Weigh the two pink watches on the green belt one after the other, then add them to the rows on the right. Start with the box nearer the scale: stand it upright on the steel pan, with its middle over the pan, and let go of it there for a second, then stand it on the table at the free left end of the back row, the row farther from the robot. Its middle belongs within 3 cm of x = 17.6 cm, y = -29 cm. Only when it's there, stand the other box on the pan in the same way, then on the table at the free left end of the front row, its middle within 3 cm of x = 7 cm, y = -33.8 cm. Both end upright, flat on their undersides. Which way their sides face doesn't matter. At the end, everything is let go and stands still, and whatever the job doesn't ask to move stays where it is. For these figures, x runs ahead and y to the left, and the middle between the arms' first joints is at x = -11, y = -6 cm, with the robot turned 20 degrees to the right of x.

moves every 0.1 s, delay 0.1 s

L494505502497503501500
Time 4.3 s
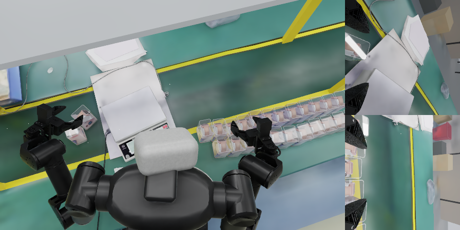C568 R586760354484556581598497522093e567754237 L390762361533558575591502458093e411752250

L487510503494505503500
L479516506490508505500
L476520507488511506500
L482513506492507504500
L485512504494506503500
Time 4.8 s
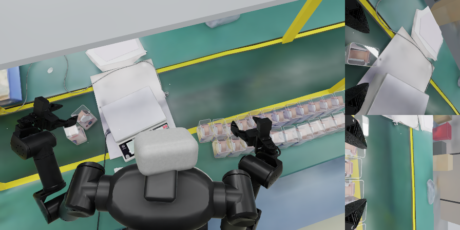C568 R586760354484556581598497522093e567754237 L382768363537569562585502448093e399746255

L486513504493507504500e474481508
L484513504493506505500e473479509
L488510503494504504500
L491510501495504502500
L493507502496504502500
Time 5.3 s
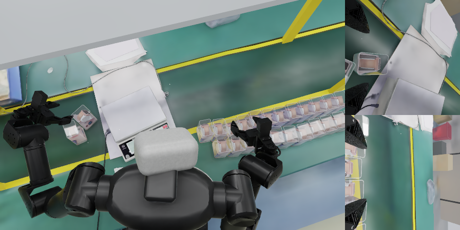C568 R586760354484556581598497522093e567754237 L375773365538577551580501440093e388739259

L493506502497503502500
L495505502498502502500
L495504501498502502500e491490501
L496504501498502501500e490489501
L495504500498502502500
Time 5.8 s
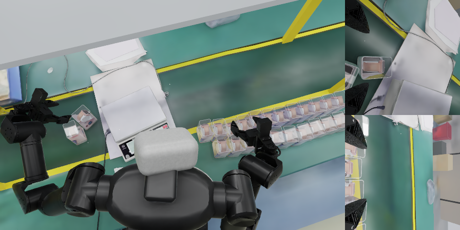C568 R586760354484556581598497522093e567754237 L372775366538580546577500436093e384735261

L496505500498501502500
L496504501498501501500
L497503501
hold
hold
